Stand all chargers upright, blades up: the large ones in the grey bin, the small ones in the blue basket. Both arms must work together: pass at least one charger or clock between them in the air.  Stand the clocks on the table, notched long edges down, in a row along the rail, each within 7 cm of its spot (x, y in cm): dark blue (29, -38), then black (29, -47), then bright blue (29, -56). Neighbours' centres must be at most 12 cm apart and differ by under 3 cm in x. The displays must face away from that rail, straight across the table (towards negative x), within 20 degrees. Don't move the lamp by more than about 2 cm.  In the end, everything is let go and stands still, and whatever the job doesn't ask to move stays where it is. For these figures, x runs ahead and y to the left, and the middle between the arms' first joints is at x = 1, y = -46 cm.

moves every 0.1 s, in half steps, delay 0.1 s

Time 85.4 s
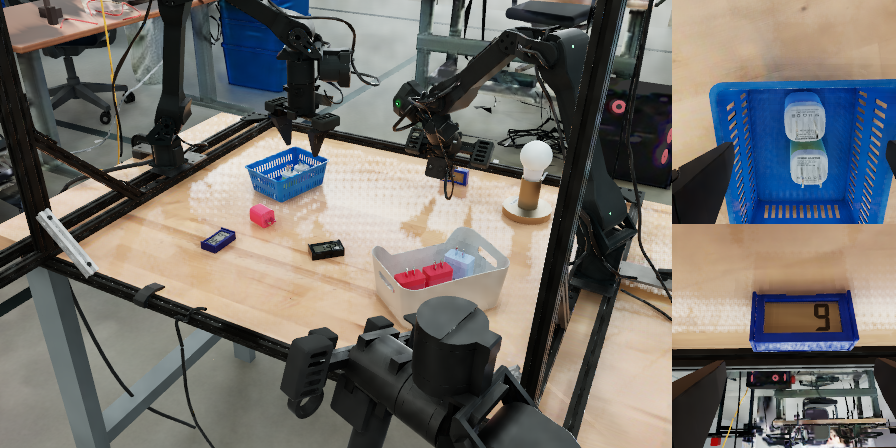C530 R566650572535570562413501549079 L482643574499600500572501431080

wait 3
R501492494
R505468476
R514438455
R523418433
R533412421
R539418416
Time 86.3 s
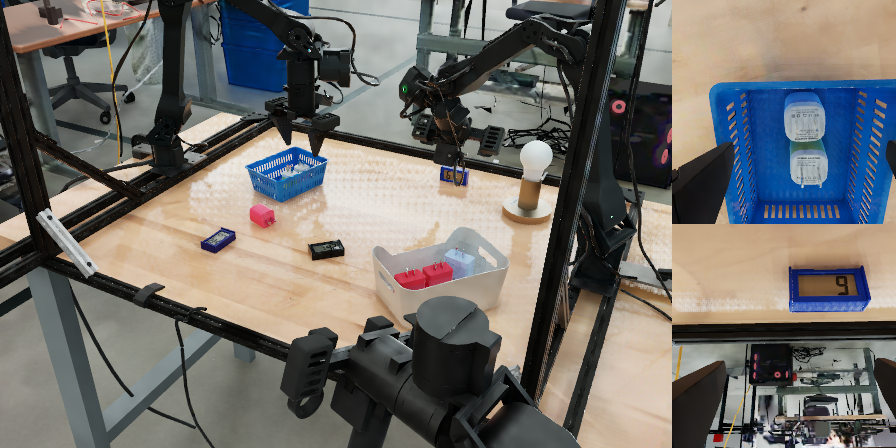C530 R569637562535570562413501549079 L482643574499600500572501431080

R541430422
R537446435
R525468459
R510488483
R504498495
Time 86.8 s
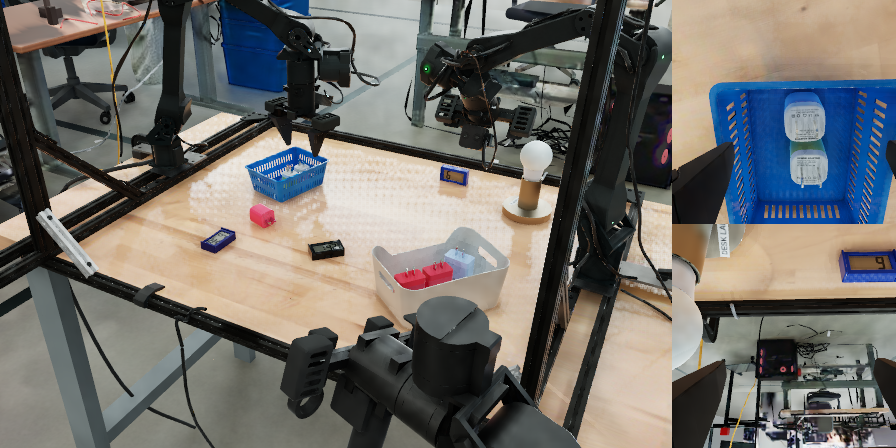C530 R577623547535570562413501549079 L482643574499600500572501431080

hold
hold
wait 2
L500456500
L498410501
L497430500
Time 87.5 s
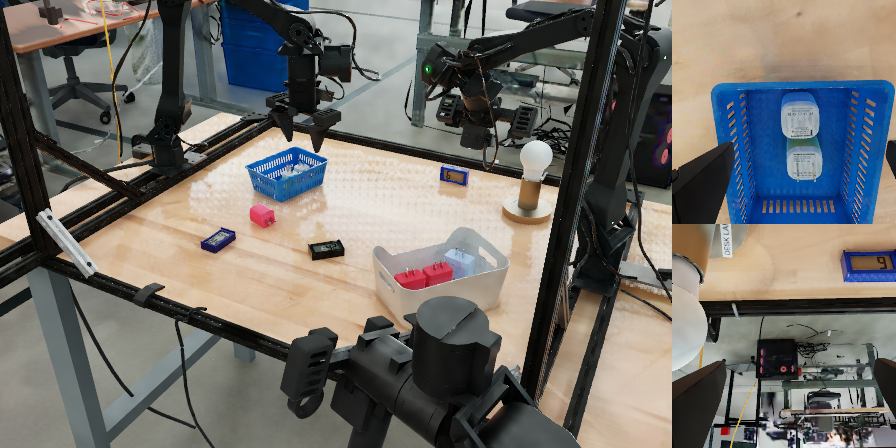C530 R577623546535570562413501549079 L482635574499600500572501431080

L497478500
hold
hold
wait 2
L501500492500504500500
L502506469500516503500
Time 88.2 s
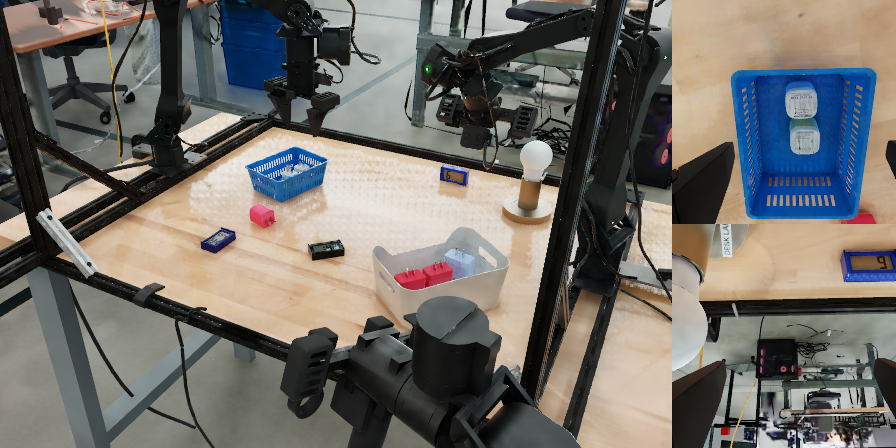C530 R577623546535570562413501549079 L482632574499600500572501430080

L500512440498532507500
L496518411497546512500
L487524385495556516500
L474530368496566518500
L458534359497572520500
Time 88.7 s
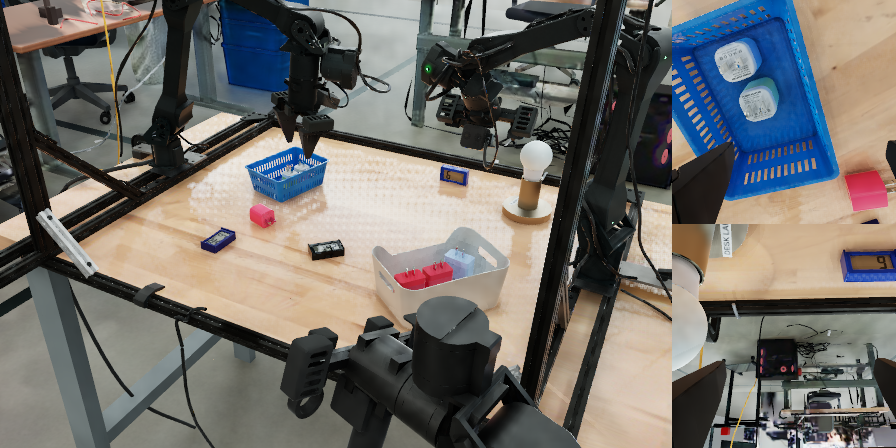C530 R577623546535570562413501549079 L480637554489599499543504410080

L438538357497574520500
L424540362497574522500
L412538371498572521500
L405538389500568520500
L406534408502560519500
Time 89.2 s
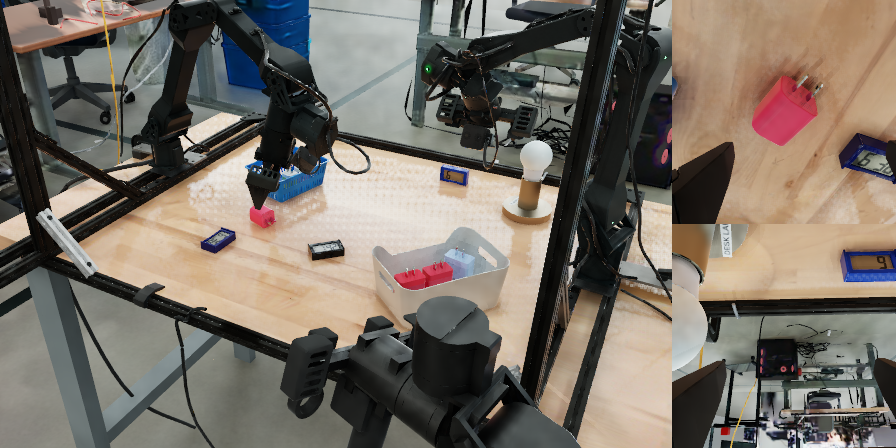C530 R577623546535570562413501549079 L463646520474596509480504402080

L415530429502550516500
L434522452501536512500
L460514473500522507500
L486506491500508503500
hold
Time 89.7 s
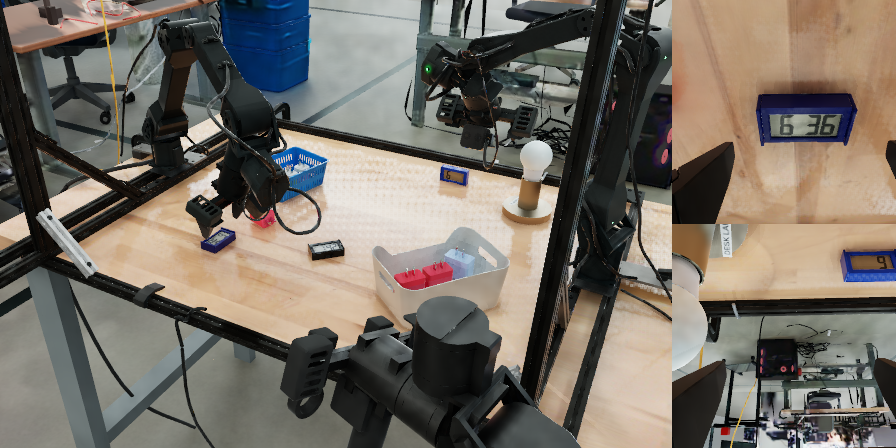C530 R577623546535570562413501549079 L447652507468593519449501414080

hold
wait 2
L500508500
L503518500
L500526503
L498526501
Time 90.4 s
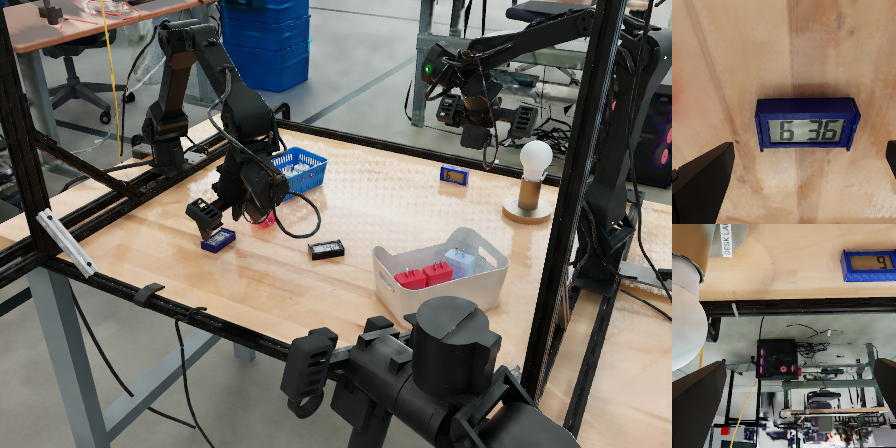C530 R577623546535570562413501549079 L447654507468593519449501414080

L497526502
L497524502
L498518501
L498514501
L500506500500500500468
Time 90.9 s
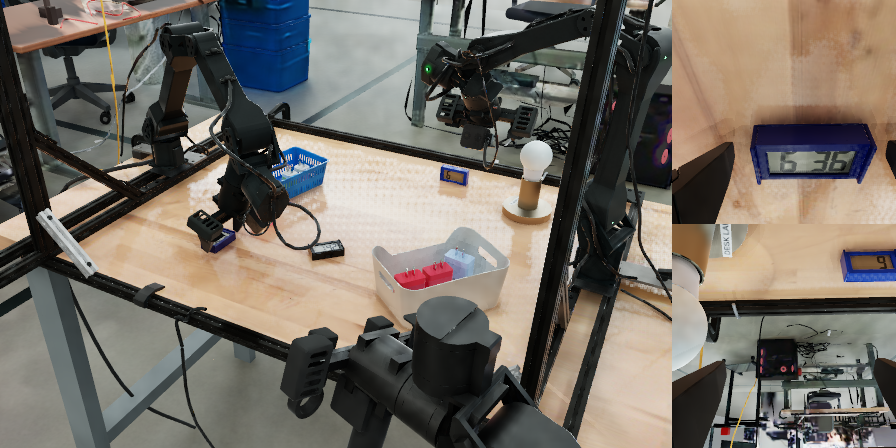C530 R577623546535570562413501549079 L447660508468593519449500414080

L500502500500500500468
L500500500500500500479
L500500500500500500488
L500500500500500500488
L500500500500500500488
L498458501
L498416501
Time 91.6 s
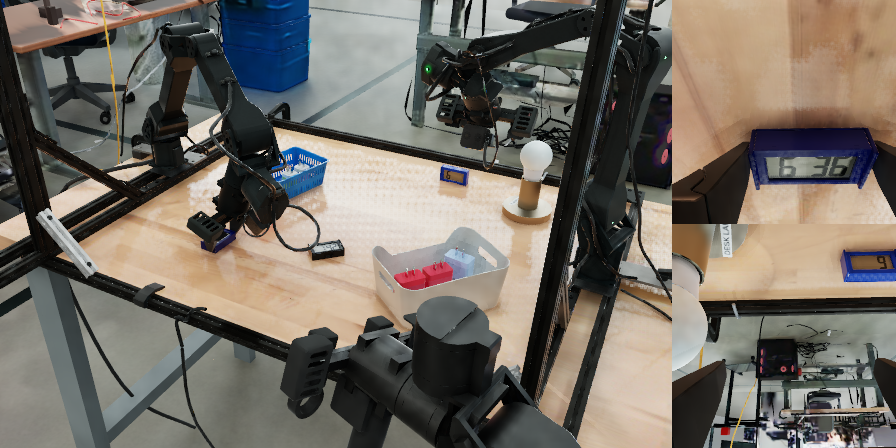C530 R577623546535570562413501549079 L446659508468593519449500414061

L511412512493498488490
L521432522486496478490
L527448530483494470490
L527450532483492470490
L516472521488496481490
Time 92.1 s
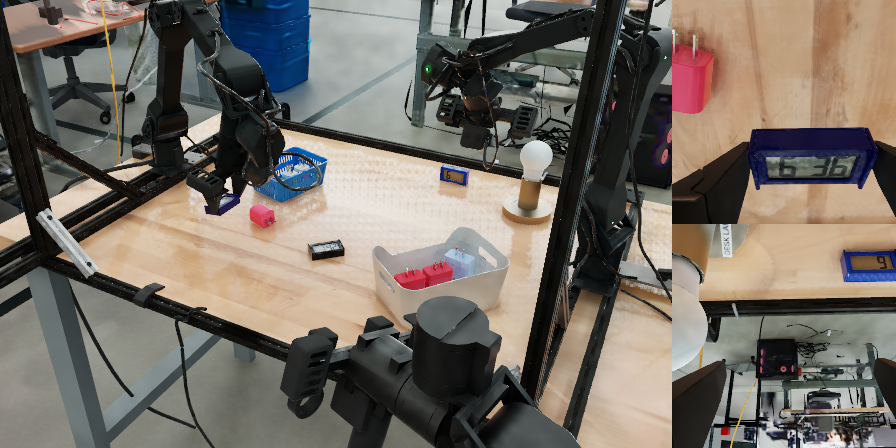C530 R577623546535570562413501549079 L450642512482598510451500413061

L506492508495498494490
hold
hold
hold
L506502501500498497490
L525508504501494492490
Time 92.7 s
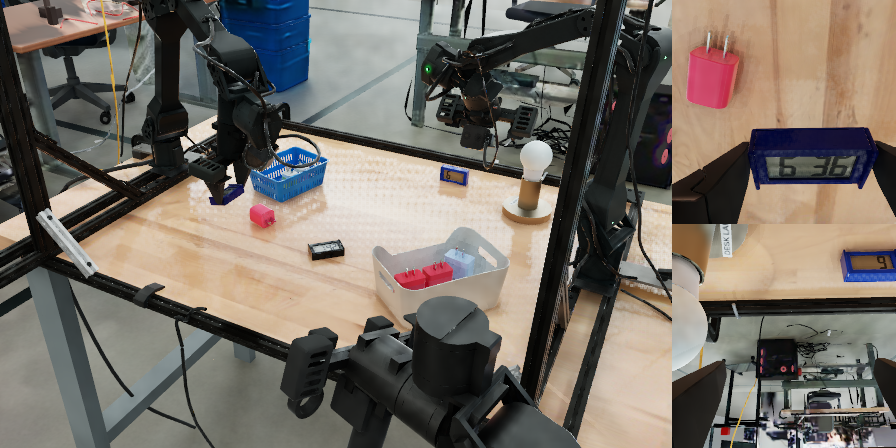C530 R577623546535570562413501549079 L451639514487599506453500412061

L552518509501488484490
L580524517504480475490
L603530528505474466490
L621532539505468459490
L633530555505462456490
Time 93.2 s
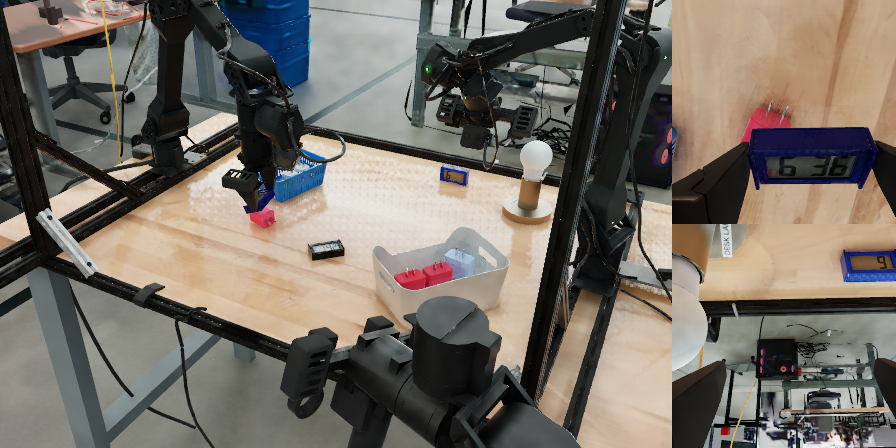C530 R577623546535570562413501549079 L469645518506599508467510406061

L641524572507456452490
L643518588509452448490
L639510606511448444490
L629502623513444443490
L616494636514442445490
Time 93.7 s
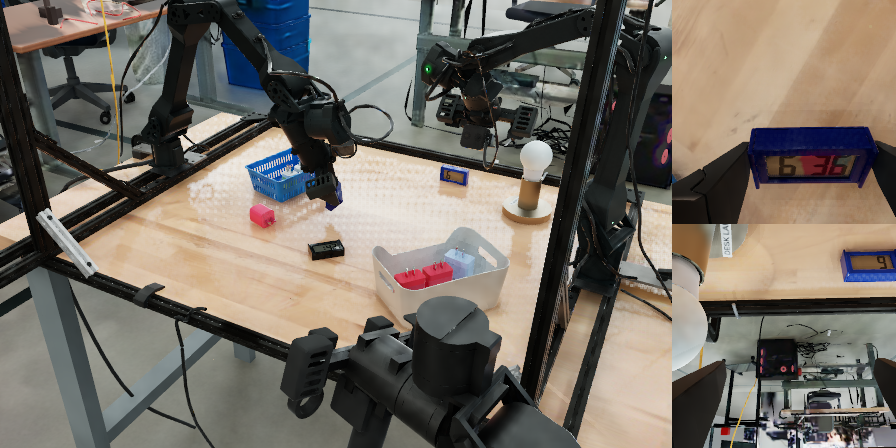C530 R577623546535570562413501549079 L503650538543587525513522403061

L595488644513442448490
L571482646515442449490
L550478645514444452490
L532478636514446455490
L516478625515452459490
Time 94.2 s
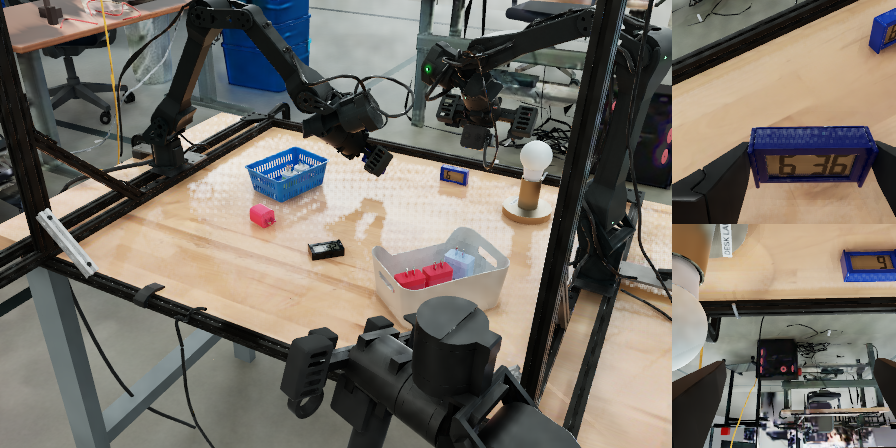C530 R577623546535570562413501549079 L523646573555558560565515425061

L503480608512458466490
L496484588510466473490
L494488562508474481490
L495494536504484489490
L498498514502494496490
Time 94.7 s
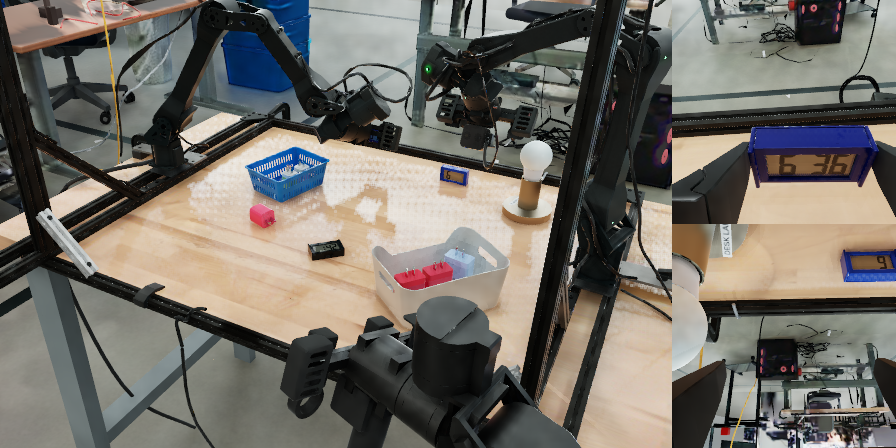C530 R577623546535570562413501549079 L524642595546539580586502449061

hold
hold
hold
hold
L500512500
L500522500497500502490
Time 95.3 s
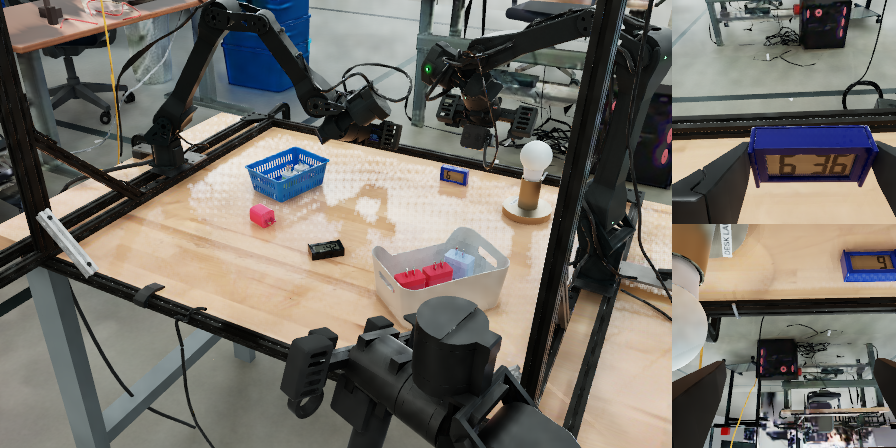C530 R577623546535570562413501549079 L524642596546538581587501450061

L500528500
L502528499
L501530502
L500530500498500501490
L500528500
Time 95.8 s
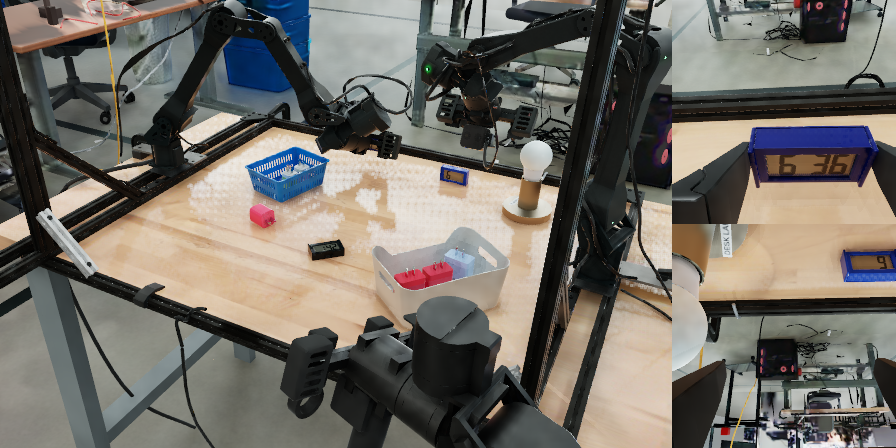C530 R577623546535570562413501549079 L524649596545539580587501450061

L502528499
L500528500
L500530500
L501520502
L502512499
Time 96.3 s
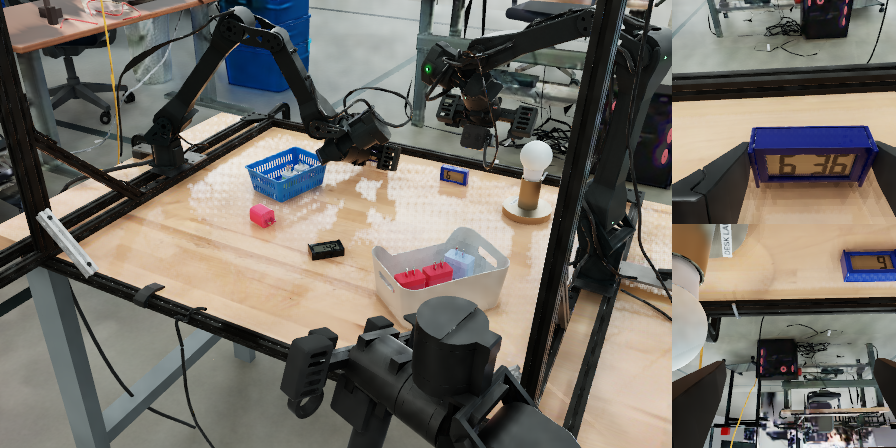C530 R577623546535570562413501549079 L524656596545540580587502450061

L500504500
hold
L501502502500500500515
L500502500500500500515
L500500500500500500512
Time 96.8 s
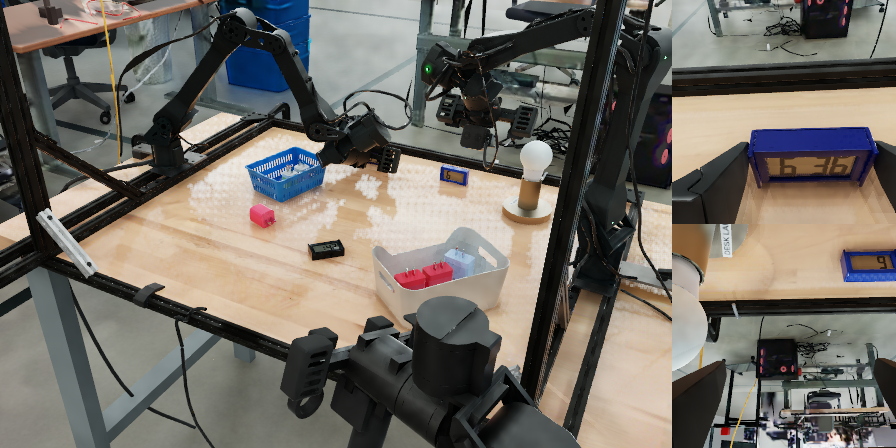C530 R577623546535570562413501549079 L524657596545540580587502451068

hold
hold
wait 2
L504462492498504501506
L508424487498506501506
L520408463495516504500
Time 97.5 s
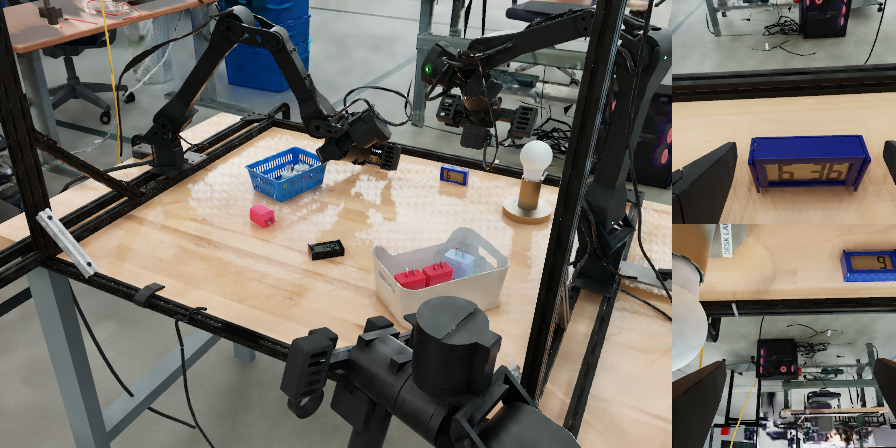C530 R577623546535570562413501549079 L525652595546541579586501449078

L528418444496524508500
L527422435496528511500
L521420437497528510500
L513418438497528510500
L508416437497528510500
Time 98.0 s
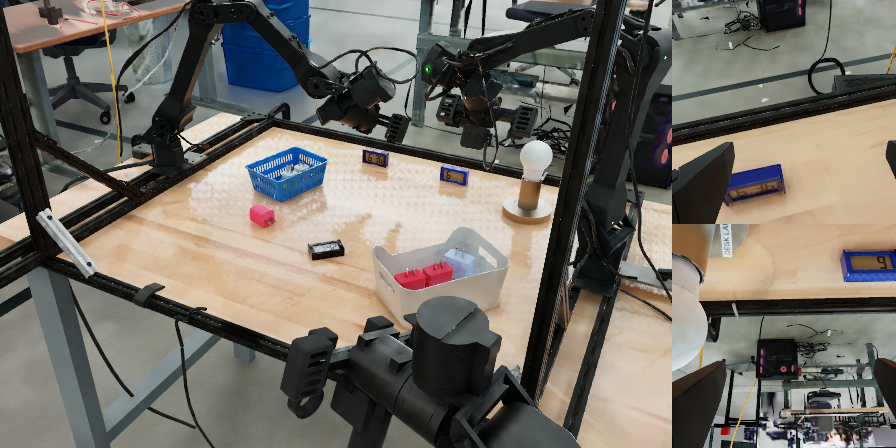C530 R577623546535570562413501549079 L530632582558547567574505433080

L499414438499528508500
L493414440499528508500
L494450465499518506500
L497484490500506503500
hold
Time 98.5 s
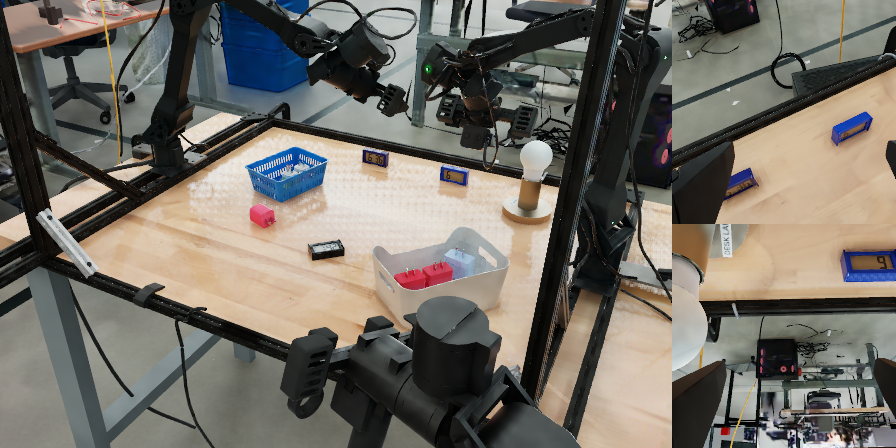C530 R577623546535570562413501549079 L530615569567552553558508419080

hold
hold
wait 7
L497508490501506504500
L488532464503520520500
L473560430507536542500
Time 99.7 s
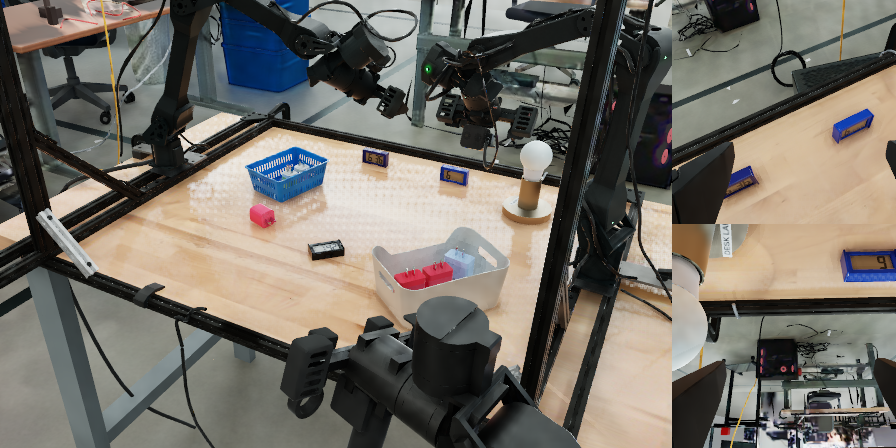C530 R577623546535570562413501549079 L530616568566554552556510418080

L449588398511554562500
L420604383511568574500
L388610379511578584500
L358602386510580590500
L338586399507578590500
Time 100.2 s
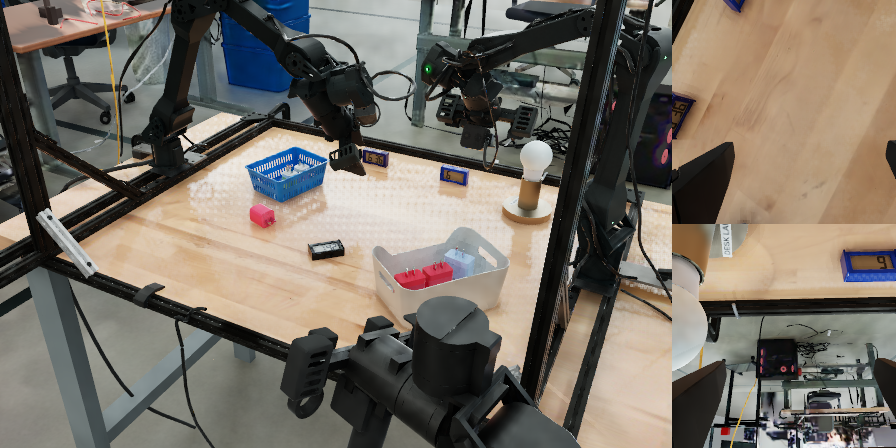C530 R577623546535570562413501549079 L510639543544586526493533406080

L332564418505570586500
L337542439503562578500
L359522458502550566500
L391510474501536552500
L435502486500520530500
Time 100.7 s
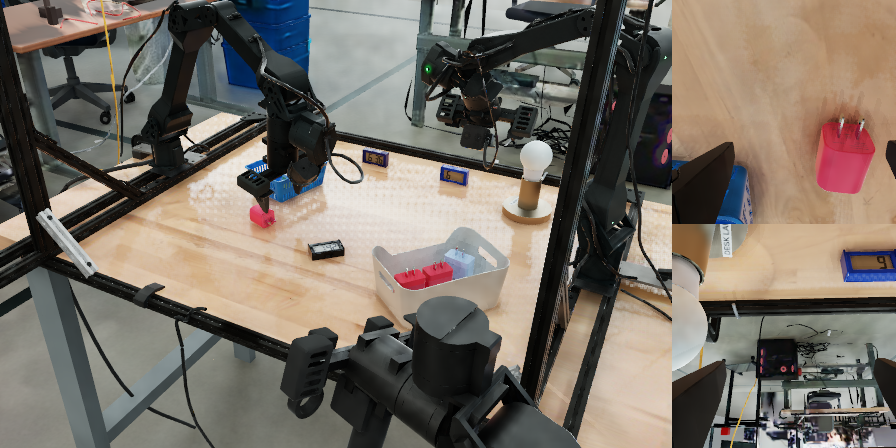C530 R577623546535570562413501549079 L471650527490598519431507428080

L475500494498508511500
L496500498
hold
hold
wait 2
L503510500500498500480
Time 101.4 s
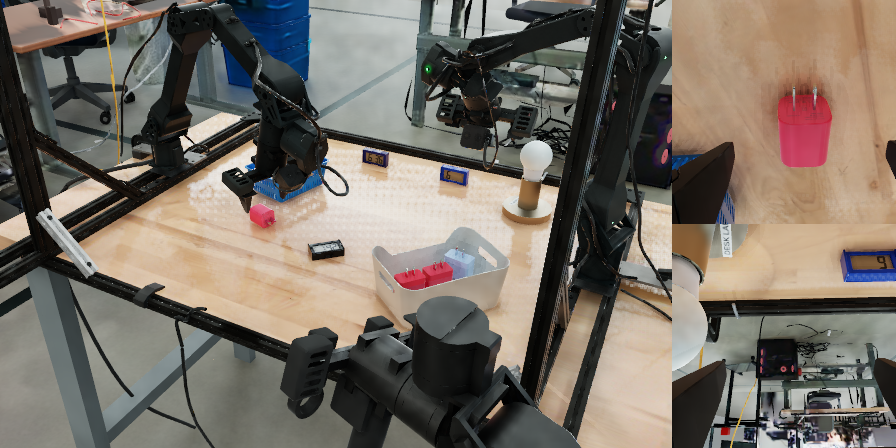C530 R577623546535570562413501549079 L466650525483597519427501432080

L504520499500498500480
L501526502500498500488
L498526501
L498528501
L500528500
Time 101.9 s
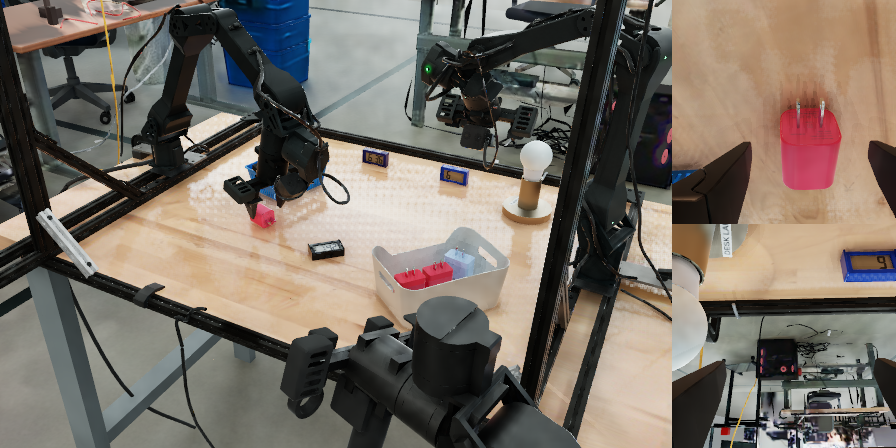C530 R577623546535570562413501549079 L466655526483597519427501432061

L498520501
L498512501
L500506500500500500460
L500502500501500502460
L500502500501500502472
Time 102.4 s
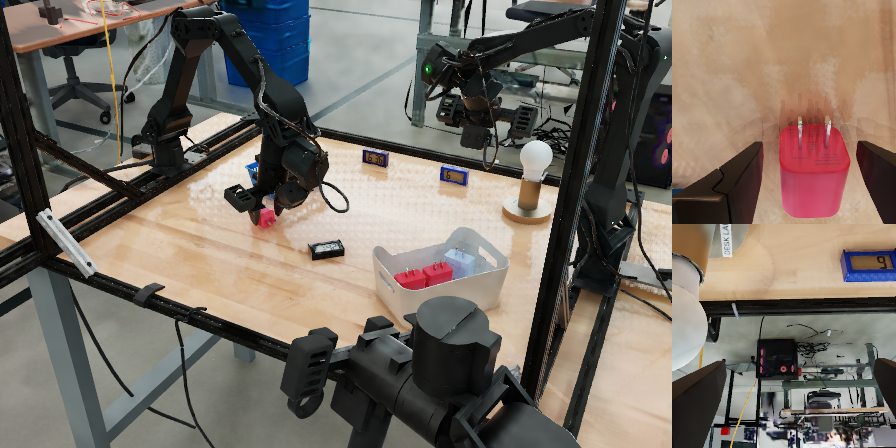C530 R577623546535570562413501549079 L466659526483597519427501432041

L500500500500500500488
L500500500500500500488
L500500500500500500488
L498456501
L498412504
L500430500
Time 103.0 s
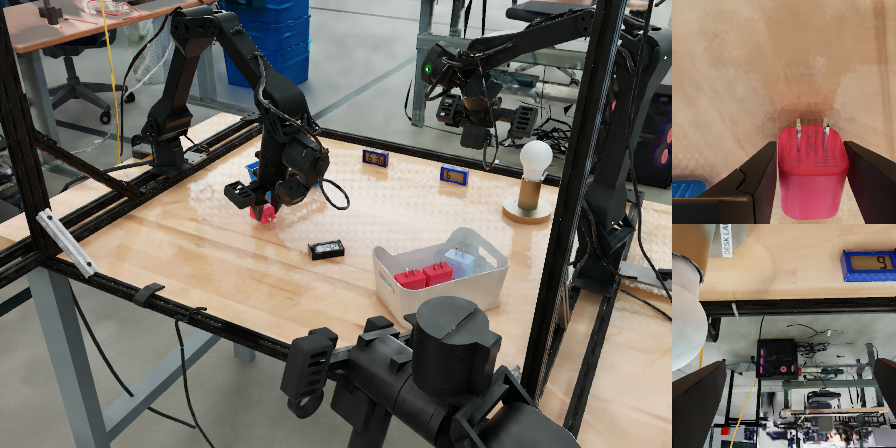C530 R577623546535570562413501549079 L466654526483597519427501432033

L500476500
hold
hold
hold
hold
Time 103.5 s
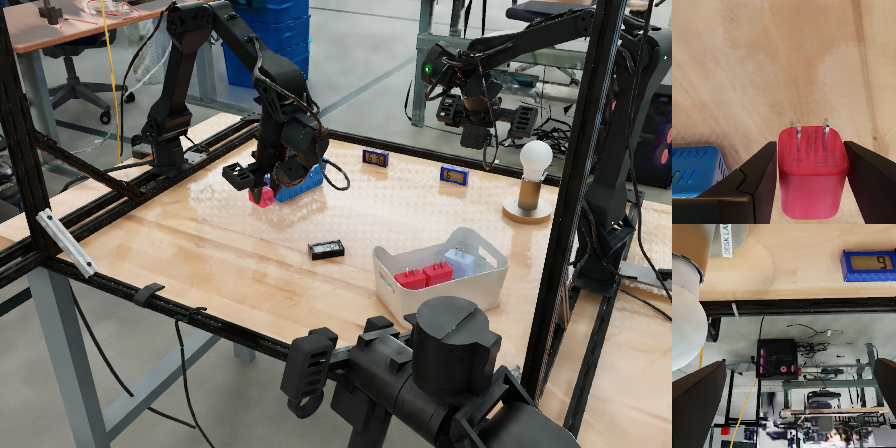C530 R577623546535570562413501549079 L466648526483597519427501432033

L510500497496492498490
L542498489484470495490
L587492483466444491490
L634482482449420485490
L670464498441406484490
L698440525432400483490
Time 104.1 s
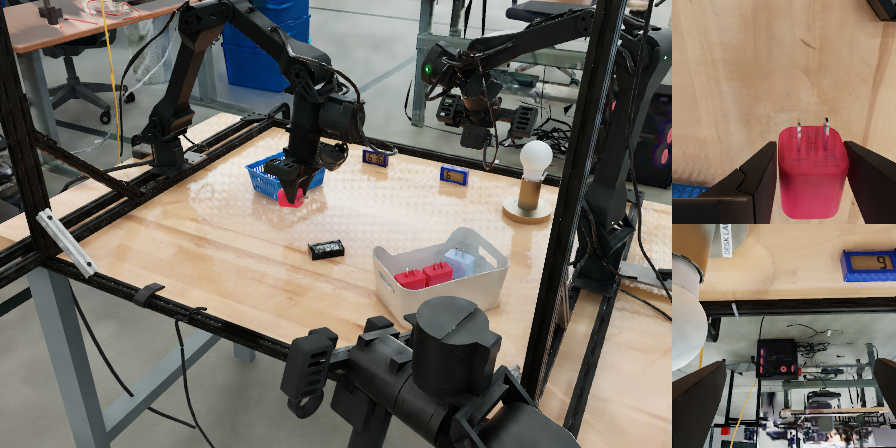C530 R577623546535570562413501549079 L486646523489599488462484409033

L708420562428404481490
L700404595430412480490
L673396618436424481490
L632402621444442482490
L593418605458460484490
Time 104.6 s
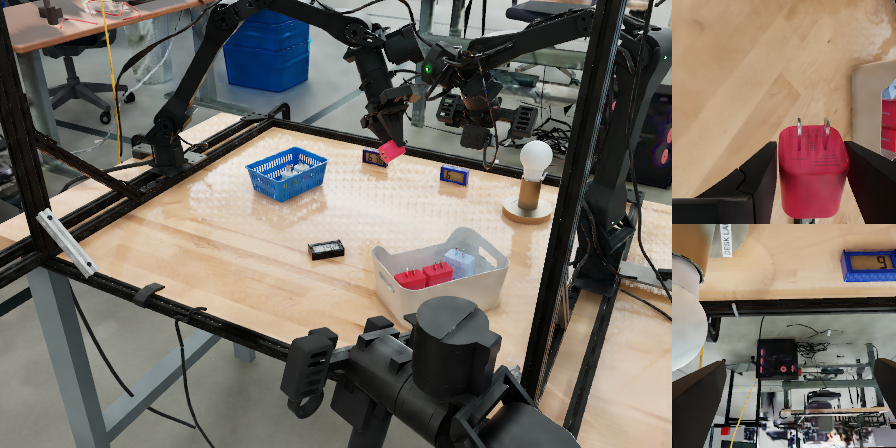C530 R577623546535570562413501549079 L533626543533575443525435428033

L552448566474478489490
L519478526489492496490
L502496503
hold
hold
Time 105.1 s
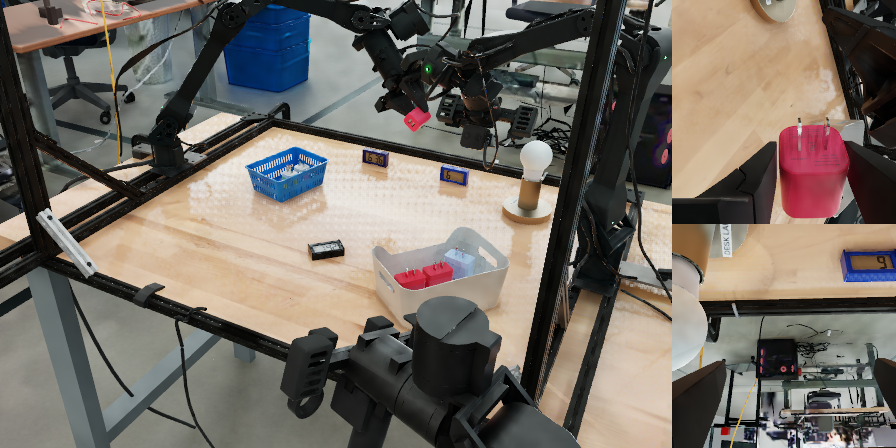C530 R577623546535570562413501549079 L543617554546563438530423444033

hold
R492468483510504507500
R488440464521506514500
R489424456527508520500
R495426454526506521500
R500456473514504512500
R501486492504502505500
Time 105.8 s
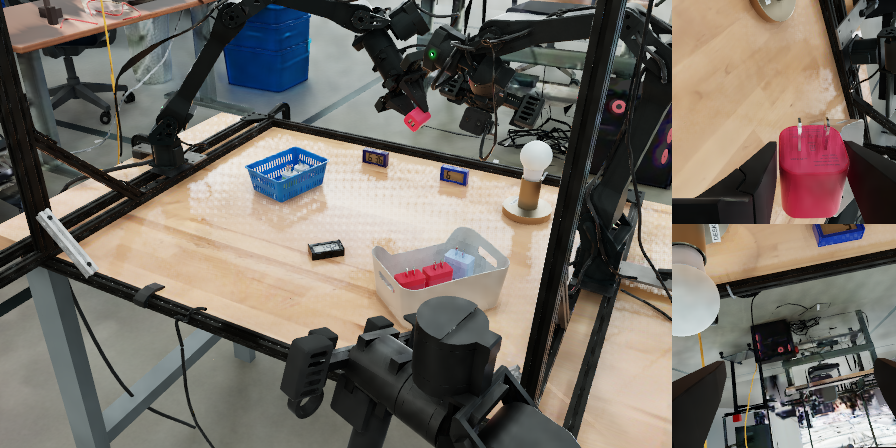C530 R575607537530562573417479552079 L543617554546563438530423444033

hold
hold
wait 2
R479500506504500505500
R429502518513502520500
R373506527522502536500
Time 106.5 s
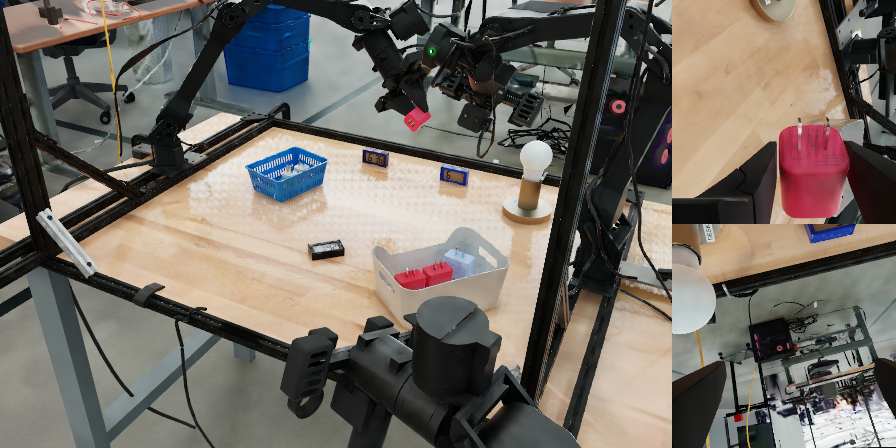C530 R572607539528562573418477552079 L543617554546563438530423444033

R341510524526502548500
R348514513522502546500
R394514504512502533500
R456506501504502515500
R491502502
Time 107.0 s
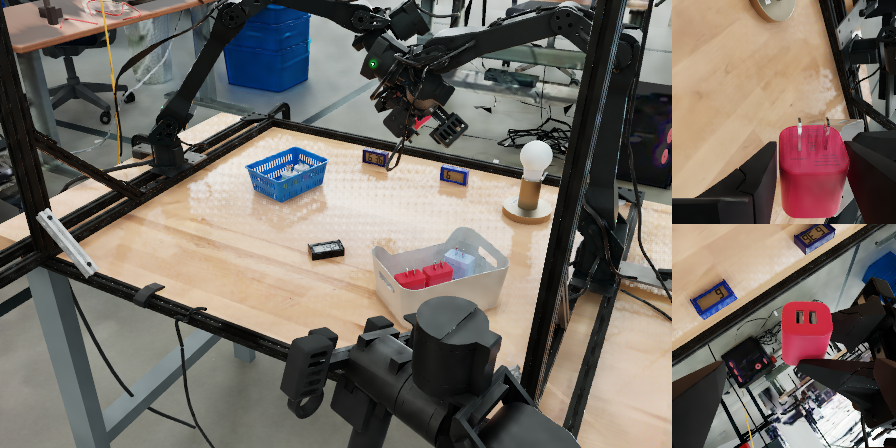C530 R541611543511555583432444547079 L543617554546563438530423444033

R500500500
hold
hold
hold
R498502504503500500470 L500498497
R496504505504502502470 L502496493
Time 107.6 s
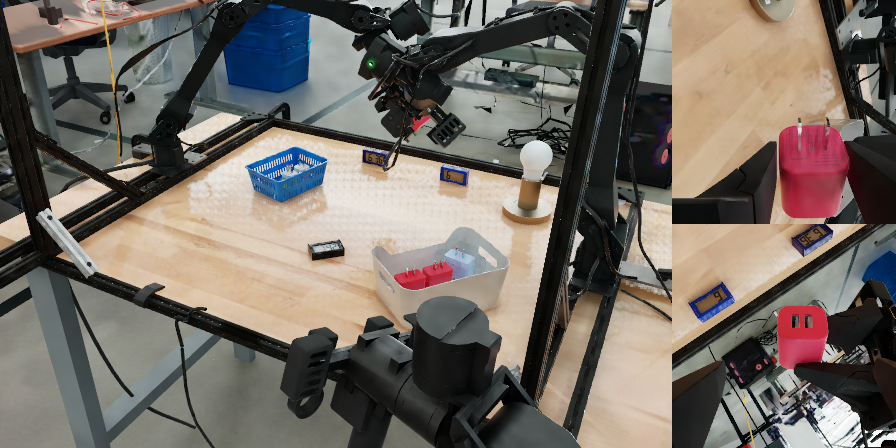C530 R540611543511555583432443547074 L543617554546563438530423444033

R499506506503502500481 L505492494
R499508506 L504494495
R499506508 L502494493
R499506508503502500500 L501494494
R500508507 L502494493
